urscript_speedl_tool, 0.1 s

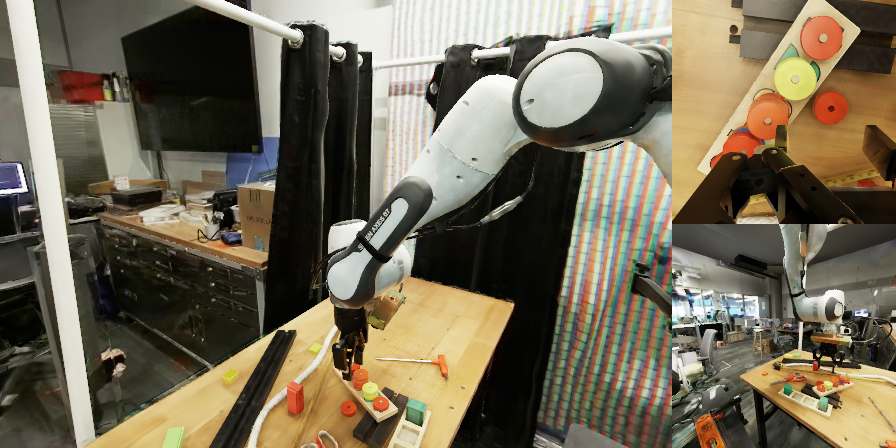R 35 510 639, 5 100 -6, -47 -3 -88, 55. Camera 606, 0 25 97, 100 1 0

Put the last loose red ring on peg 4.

speedl(in_tool([-0.002, 0.025, 0.001, 0.03, -0.03, -0.70]), a=5)
rq_move(82)
